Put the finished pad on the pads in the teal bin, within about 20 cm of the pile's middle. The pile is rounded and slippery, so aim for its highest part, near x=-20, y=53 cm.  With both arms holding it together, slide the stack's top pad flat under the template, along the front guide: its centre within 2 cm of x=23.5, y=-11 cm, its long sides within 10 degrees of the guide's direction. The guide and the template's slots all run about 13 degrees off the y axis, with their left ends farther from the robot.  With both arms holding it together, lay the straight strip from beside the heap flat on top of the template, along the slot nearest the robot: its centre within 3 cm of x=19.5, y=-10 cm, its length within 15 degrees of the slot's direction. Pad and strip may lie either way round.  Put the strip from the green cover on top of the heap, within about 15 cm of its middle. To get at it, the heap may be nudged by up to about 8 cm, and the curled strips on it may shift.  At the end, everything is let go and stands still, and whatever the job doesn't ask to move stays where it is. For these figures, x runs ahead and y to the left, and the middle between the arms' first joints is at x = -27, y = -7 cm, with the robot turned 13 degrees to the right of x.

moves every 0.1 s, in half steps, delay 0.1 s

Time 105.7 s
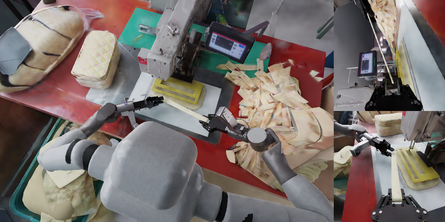C569 R538733330429552549556499583021e614675226 L495745360596503526497600499030e384718284

L507502502500500500492
L507502502500500500492
L508502504500500500495
L508502504
L507502502
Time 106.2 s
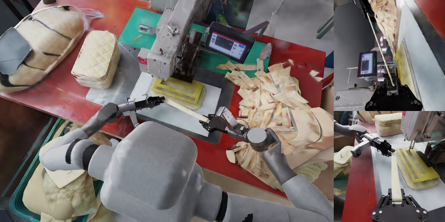C569 R538733330429552549556499583021e614675226 L496745361597503526497600499022e385719284

L507502502
L505502502
L503500503500500500477
L501502502500500500477
L500502500498500501489
